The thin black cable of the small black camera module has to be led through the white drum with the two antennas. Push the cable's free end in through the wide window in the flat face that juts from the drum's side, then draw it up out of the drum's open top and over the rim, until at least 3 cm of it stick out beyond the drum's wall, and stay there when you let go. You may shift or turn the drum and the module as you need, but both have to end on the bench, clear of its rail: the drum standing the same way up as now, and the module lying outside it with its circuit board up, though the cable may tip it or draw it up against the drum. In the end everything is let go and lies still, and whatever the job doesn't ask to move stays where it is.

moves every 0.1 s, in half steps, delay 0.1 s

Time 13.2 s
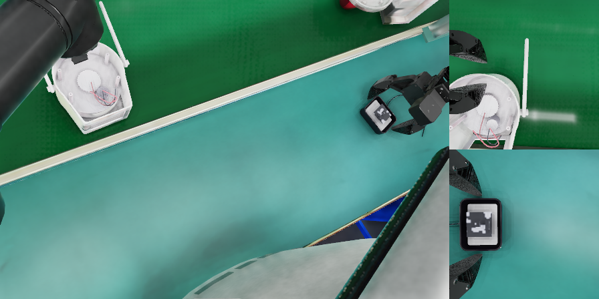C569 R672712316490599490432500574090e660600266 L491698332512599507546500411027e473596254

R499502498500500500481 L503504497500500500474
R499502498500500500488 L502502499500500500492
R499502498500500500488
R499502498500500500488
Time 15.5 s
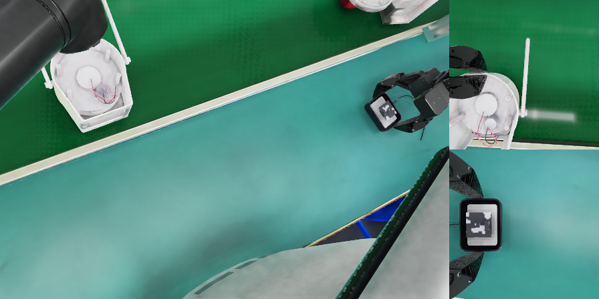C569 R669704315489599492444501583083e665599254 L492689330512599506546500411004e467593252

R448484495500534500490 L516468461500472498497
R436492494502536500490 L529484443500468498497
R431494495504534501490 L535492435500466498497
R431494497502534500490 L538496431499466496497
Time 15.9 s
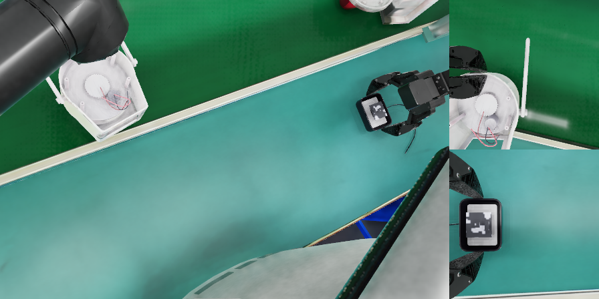C569 R658703313487599494467501594083e664604241 L495685320508599509565502424004e463595249

R433494497502536500490 L538496433499464496497
R430494501504534501490 L538496433499464496497
R430494499501534502490 L528488433502458500497
R428494500501534502490 L527484420500452500497e479534460
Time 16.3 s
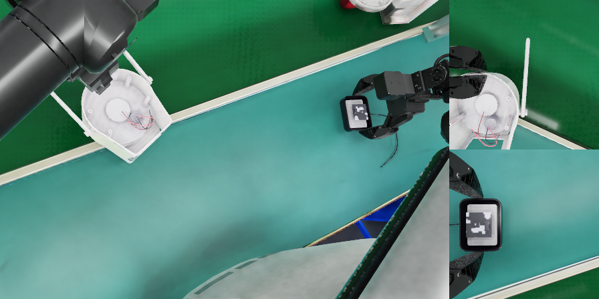C569 R647703311487599497491501600083e659611232 L501686310509599511576500435004e462601245

R425494503504534501490 L534484406500446500497e474552440
R423494501504534501490 L537484394499440498497e464554425
R424494499501534502490 L533482387496434499497e452552411
R425496502501536502490 L528484375494432500497e450548405
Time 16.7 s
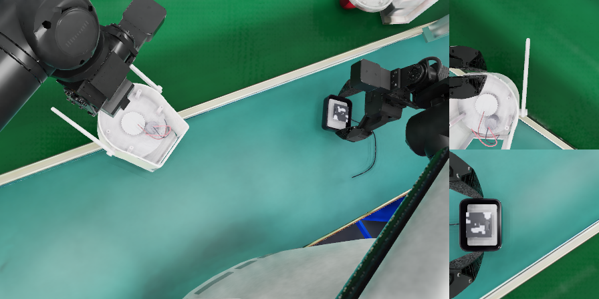C569 R632703310487599502521501598083e649620226 L508686300508598517589500455004e457607236

R425496503502536500490 L522492367489434503497e453544401
R423494501502534500490 L522502367487444503497e461538410
R423494501503534503490 L531506394494462499497
R425496502503534503490e461524515 L531498425500466498497
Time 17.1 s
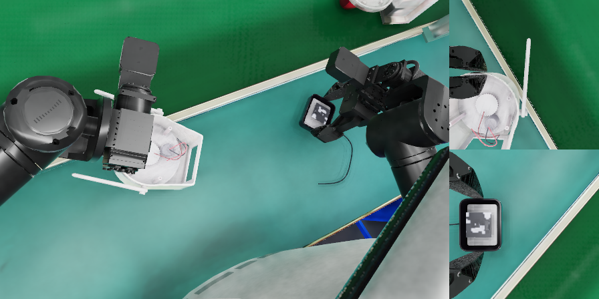C569 R621703308488599505544501590083e639627225 L512685281501599514599501490004e451613223

R425496502502534500490e466520527 L533498426499466498497e486514451
R429496503502532499490 L532502432499466498497e478492474
R427498502501532502490 L525506436500466500497
R440508501501532502490 L518518453500474500497
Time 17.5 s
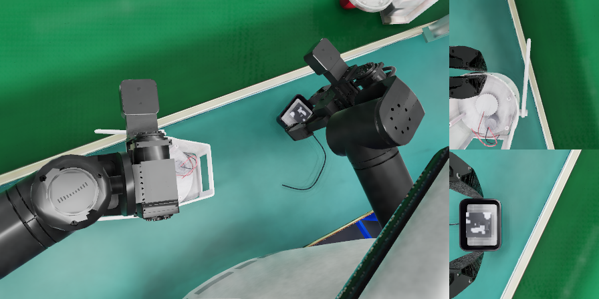C569 R606703307490599509569501573083e629632228 L518685266497599514598500520004e449616214

R455516505502530500490 L515530467500482500497
R476512504502516500490 L506524483500490500497e495494503
R490516508502510500490 L506522491499494498497e492488515
R502520509500510498490 L497522503502494500497
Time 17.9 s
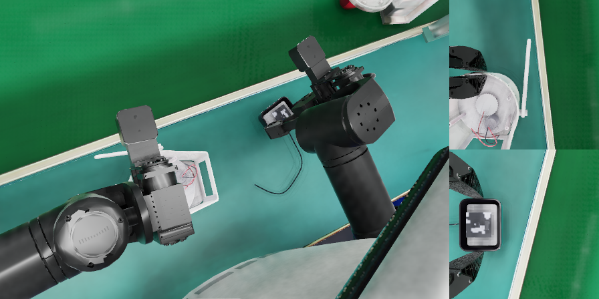C569 R600706306491599511578500562083e620635229 L520690261497599513596500529004e449617212

R500520506500512500490 L495526503502492500497
R502516509502510500490 L500522500
R502512507502508500490 L502516500500496500497e498490516
R502504507 L501508502e494484523
